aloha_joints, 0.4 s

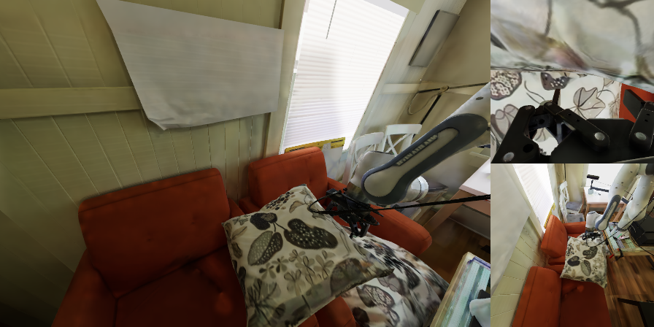R joints -18 15 30 -151 24 162 83, 398 120 -4, -6 24 -97, 100 -5 -7, 87. Camera 256 663 548, 73 -45 -52, -50 -86 3
[-0.310, 0.255, 0.517, -2.638, 0.411, 2.820, 1.440, 0.99]

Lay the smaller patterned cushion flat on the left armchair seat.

[-0.324, 0.245, 0.561, -2.674, 0.478, 2.868, 1.411, 1.00]
